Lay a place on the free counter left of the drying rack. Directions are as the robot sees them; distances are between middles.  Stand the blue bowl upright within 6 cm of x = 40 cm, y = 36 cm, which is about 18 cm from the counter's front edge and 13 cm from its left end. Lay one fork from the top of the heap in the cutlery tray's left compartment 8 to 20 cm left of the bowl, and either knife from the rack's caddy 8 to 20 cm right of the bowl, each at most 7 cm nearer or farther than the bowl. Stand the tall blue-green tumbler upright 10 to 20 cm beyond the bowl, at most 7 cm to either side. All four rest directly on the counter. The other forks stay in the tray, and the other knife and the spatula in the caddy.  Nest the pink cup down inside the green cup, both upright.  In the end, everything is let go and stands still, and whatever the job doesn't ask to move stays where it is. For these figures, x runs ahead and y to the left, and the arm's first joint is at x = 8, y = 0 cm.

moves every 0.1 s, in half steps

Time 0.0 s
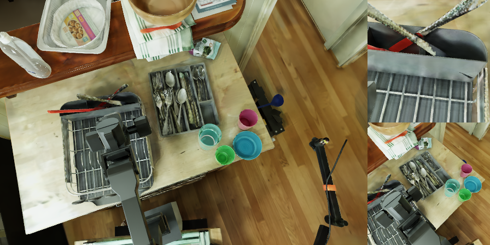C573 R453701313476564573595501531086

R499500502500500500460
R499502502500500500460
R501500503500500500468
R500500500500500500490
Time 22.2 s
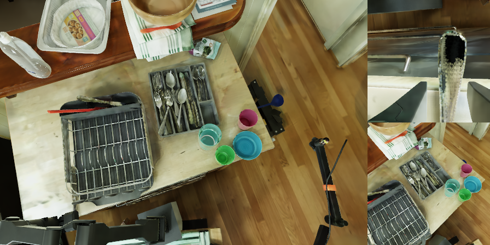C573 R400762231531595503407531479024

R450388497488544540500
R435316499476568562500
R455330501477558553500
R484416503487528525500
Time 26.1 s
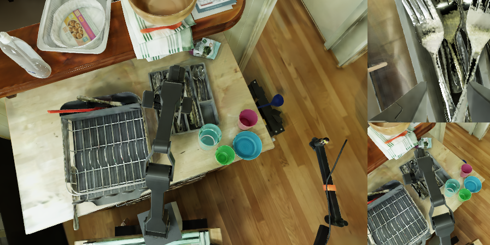C573 R486747341475595518596526493024

R554558534498532518500
R507510509501504504500
R494496500
hold
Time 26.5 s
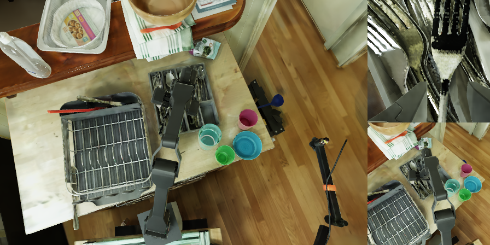C573 R492754345470593521592534480024

hold
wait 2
R497508501
R495516502497500501500
R495516502
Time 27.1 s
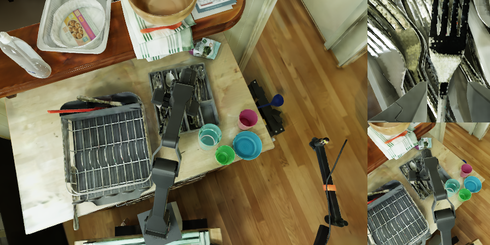C573 R492756345470593521592534480024

R497512503496500501500
R495512502
R497514501
R496514501497500501500
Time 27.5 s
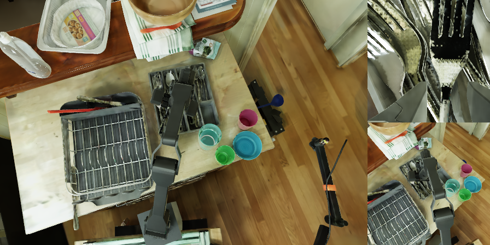C573 R491758346469593519592534479024

R497512501
R497508501498498499500
R497508501
R497508503497500501500
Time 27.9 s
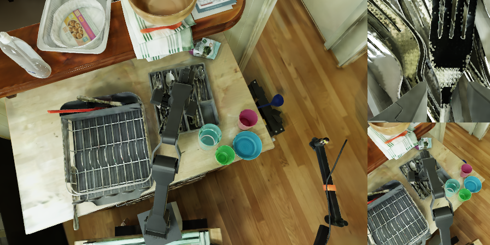C573 R490760346469594517592534479024

R497510501
R497506501
R496508499498498499500
R497508501
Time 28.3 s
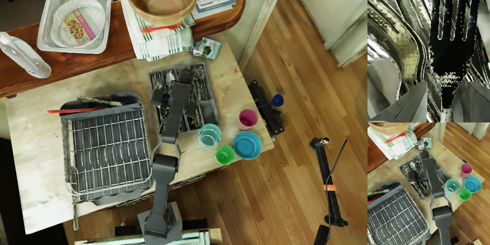C573 R490761346469594517591534479024

R497508501497500501500
R497506501
R497506501
R497506501498498499500
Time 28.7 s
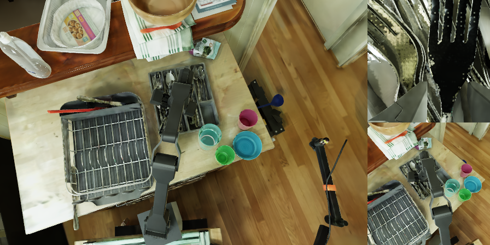C573 R490763346468594515591534479024

R497506501
R497504501
R500506500498500499476
R499506497498500499476
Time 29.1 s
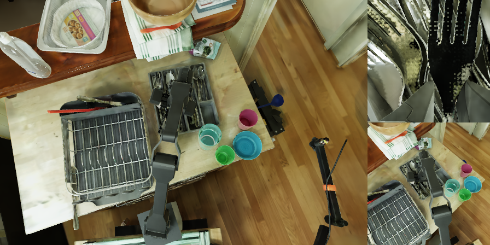C573 R489763347468593515591535479016

R501504498500500500485
R501506498500500500485
R501506498498500499485
R499504497
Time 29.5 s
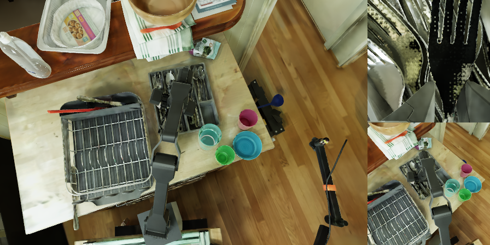C573 R489763347468593516591535479016

hold
R500504500
R500504500
hold
R501504498
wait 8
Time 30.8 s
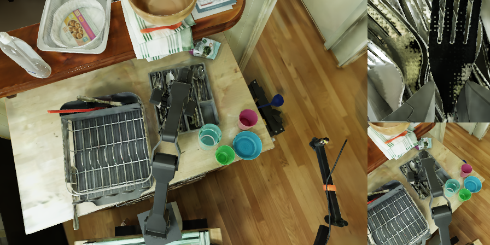C573 R489763347468594515591535479016

R498456499505500498490
R490354492518500491490
R483270477530500487490
R480290466529500491490
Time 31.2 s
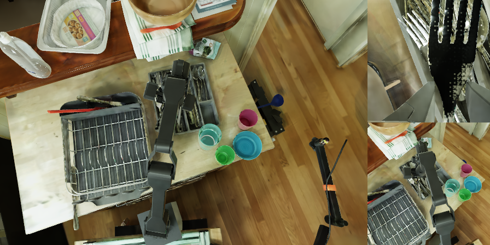C573 R488740345473593524593531482015

R491398478516500497490
R498480493
hold
R499496502
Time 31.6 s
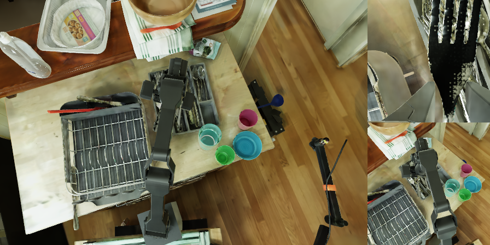C573 R487727343475592529594530484015

R499494502
hold
hold
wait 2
R487498500
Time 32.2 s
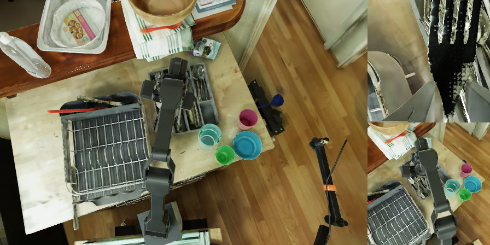C573 R487727343475592530594531484015

R456492498499494502490
R415484494499488502490
R376476485499484504490
R344468469499482508490
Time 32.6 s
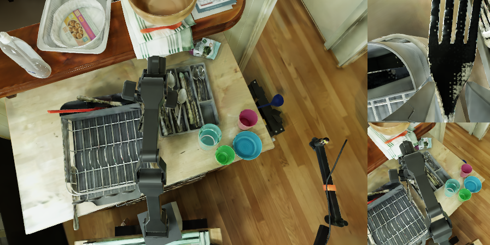C573 R468723341471592527594533492015

R322464451499478508490
R310462430497476509490
R306460407495474509490
R315458387495474509490
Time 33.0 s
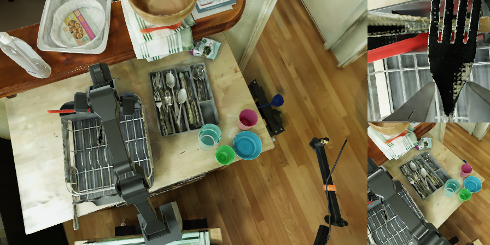C573 R434717329462590520593537505015

R329458371495474509490
R352462364493474508490
R375466361491476507490
R400470368492478506490
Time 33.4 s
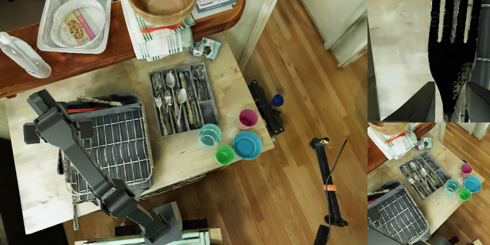C573 R403709302455589509588543520015

R425474387494482506490
R449480415494488504490
R473488448497492501490
R490496480
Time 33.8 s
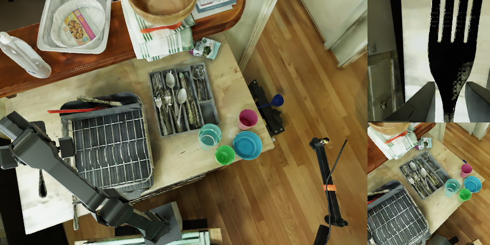C573 R391704284452588501585546527015

hold
hold
hold
hold
R485516499499500497490
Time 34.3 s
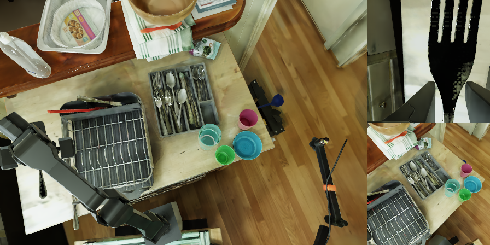C573 R391705284452588501585546527015

R442554497501500492490
R390610481504498482490
R354662458508498477490
R343694428513496475490
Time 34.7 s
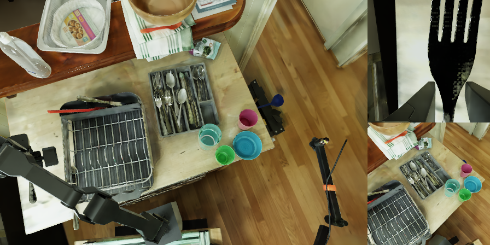C573 R369729278464593504589534531015

R353706400516496478490
R381694387519496483490
R418660395517498487490
R454602431511498493490
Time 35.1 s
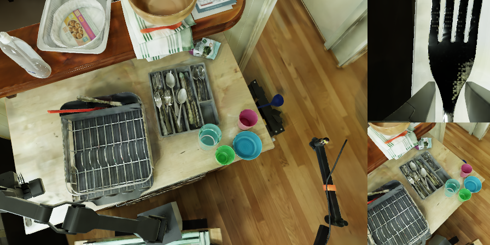C573 R348765257475596514591519537015

R483542475
R496504501
R501496503
R501498498
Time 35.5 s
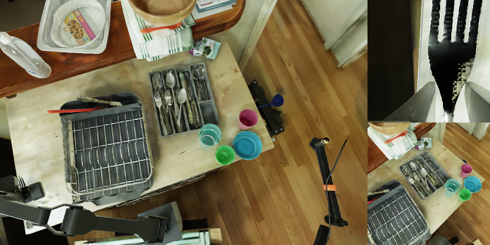C573 R347768256475596515591518537015

hold
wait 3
R500502500500500500522
R500504500500500500522
R500500500500500500520
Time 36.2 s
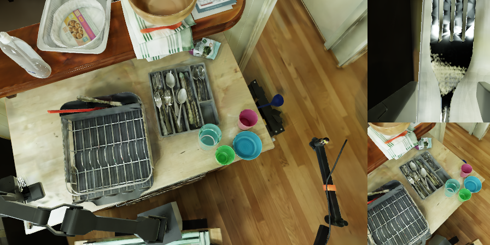C573 R347768256475596515591518537036

R500494500
R503484499
R505478498
R505474498500500500493
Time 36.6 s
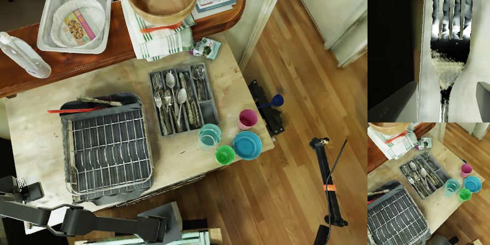C573 R347765255475596515591518537033

R503472497500500500493
R503484499
R500494500
hold
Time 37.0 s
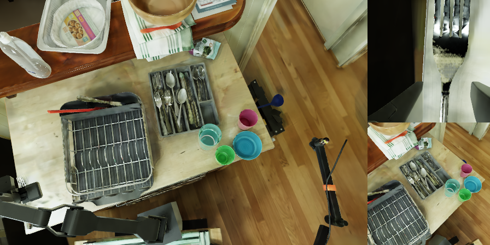C573 R348762255475596515591518537028

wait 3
R507488515500502500500
R530458559501508503500
R564422609502512505500
R600396645504516506500
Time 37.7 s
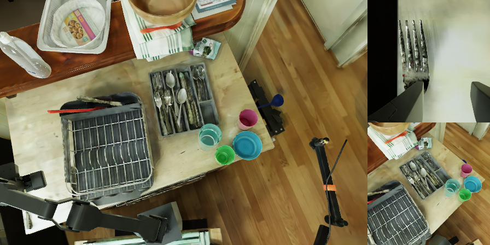C573 R353755266474595517592520533028

R630384651506520508500
R648388636506520506500
R649404609506518506500
R626428576505514504500
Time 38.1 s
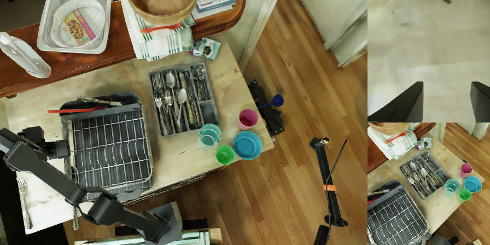C573 R384730295472592526595523520028

R581456541503510503500
R531482513
R506496500
hold
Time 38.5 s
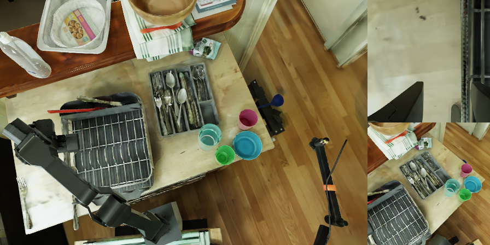C573 R391726299472592527595524518028

hold
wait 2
R506500506
R523500521503502499500
R550498545505508498500
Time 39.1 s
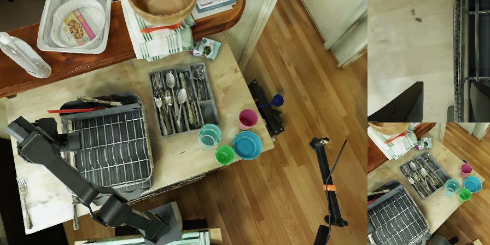C573 R392726300472592527595524517028

R576498562507512498500
R601498575509514499500
R626496582511516498500
R650498582512520496500
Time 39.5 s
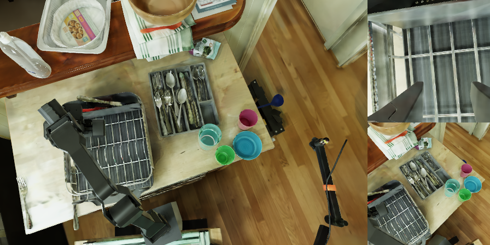C573 R416725316477590537597522508028

R667498573513522494500
R684500562511524491500
R692502545512524489500
R698504527513526488500
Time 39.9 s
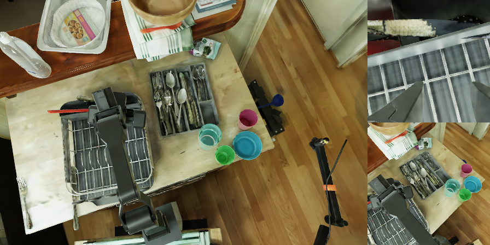C573 R453725327489588547598516493028

R697508507513526488500
R691510488510526484500
R680512469508526484500
R663512457507524486500
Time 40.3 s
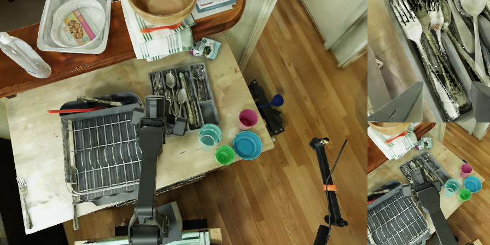C573 R490727323506584553597508476028

R647514447505522485500
R627514445503520484500
R601512446502516488500
R578510453501514490500
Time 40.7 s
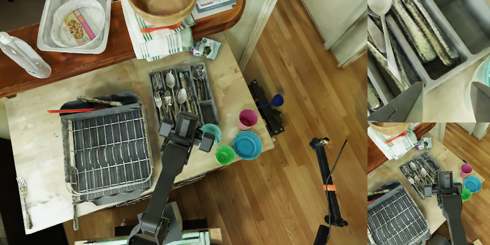C573 R512729314520582554594500465028

R556506462501510492500
R533504478500506494500
R514500490
hold
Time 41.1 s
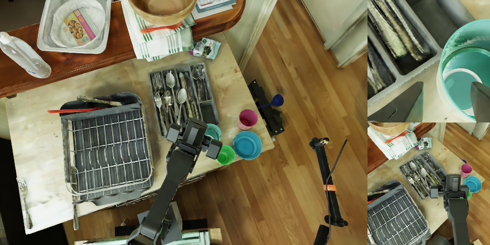C573 R520730308525581553592497461028

hold
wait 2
R504514512
R516544533
R524570546
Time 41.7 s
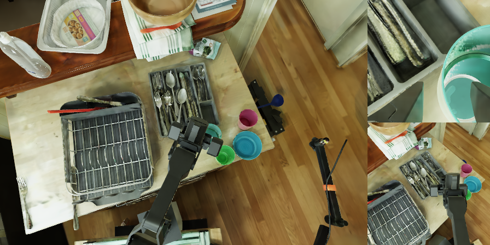C573 R521735312525581553592497461028

R518562538
R509530518
R501506504
hold
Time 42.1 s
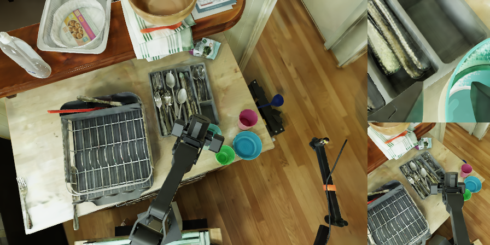C573 R523741316525581553592497461028

hold
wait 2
R502502501500500500472
R502502501500500500472
R500504500499500502487
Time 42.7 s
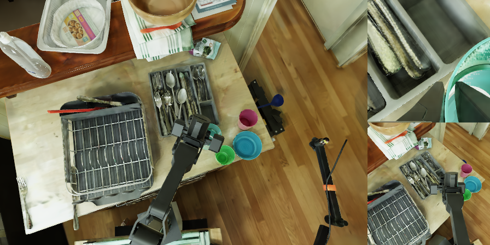C573 R523741316525581553592497461006

R500502500500500500495
R502500501500500500495
R502502501500500500495
R481472493500494494495
R439410475498482476495
R410360450500474464495
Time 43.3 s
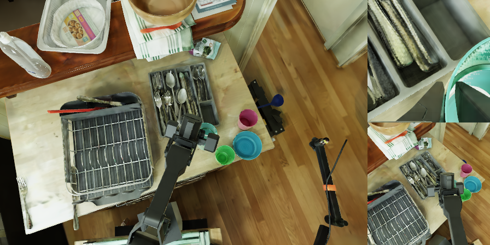C573 R516731313528579554594488468006

R425378447502478469495
R467444467501490485495
R493486491
hold
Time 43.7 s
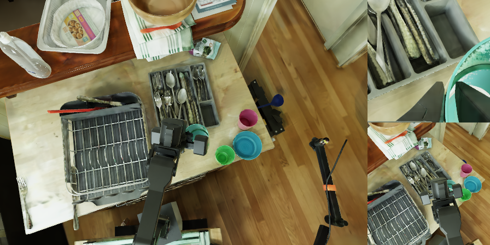C573 R509720307532576557594478476006

hold
R502496501
R502496501
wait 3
R491494507503496499495
R469478527504488499495
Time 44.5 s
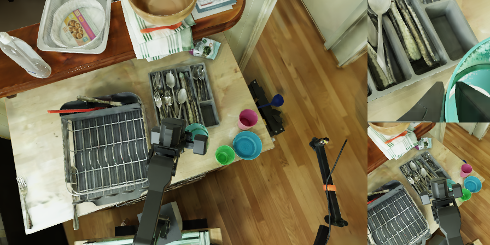C573 R508718309531575558595478477006

R434456555510474501495
R395432578516462503495
R355418587520452505495
R318406585521444505495
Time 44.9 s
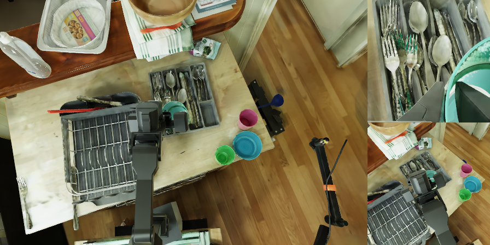C573 R485705324512568572598481501006

R285400569523438508495
R258396545524432510495
R244396513523432512495
R241400478521432514495
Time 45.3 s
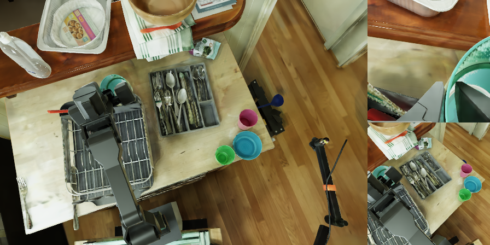C573 R436685332472556578589485543006

R250406445520434515495
R273416421517438517495
R306430407514446515495
R346442408511456512495
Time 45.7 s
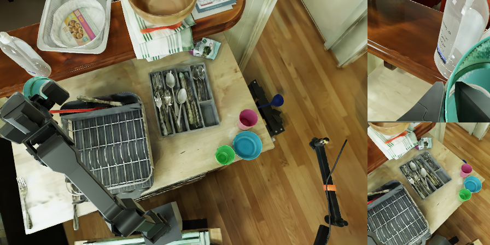C573 R392670317437543565567487573006

R388458421507466509495
R437476450504480506495
R475492481501492503495
R495498496
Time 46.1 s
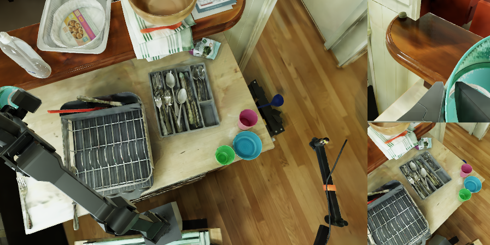C573 R380666309428539557557487581006

hold
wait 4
R473540499494496494495
R410648486476488477495
R354776456459480458495
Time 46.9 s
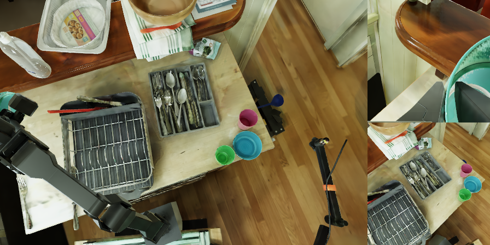C573 R370684307429551550552489585005

R397710460469486466495
R417728435471486462495
R430744410470486460495
R445726409475486462495
